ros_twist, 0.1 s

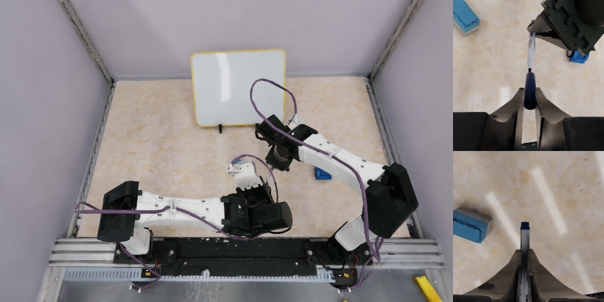R 264 -116 113, 40 -4 -91, -46 -87 -17, 9. L 152 -75 169, 86 -21 -46, 3 -88 48, 10. Camera -168 8 960, 49 4 -87, 1 -100 -4

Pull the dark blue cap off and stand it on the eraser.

right_twist: {linear: {x: 0.000, y: 0.005, z: -0.005}, angular: {x: 0.00, y: 0.00, z: 0.00}}
right_gripper: {position: 0.000}
left_twist: {linear: {x: -0.013, y: -0.008, z: 0.004}, angular: {x: -0.01, y: 0.00, z: -0.03}}
left_gripper: {position: 0.000}
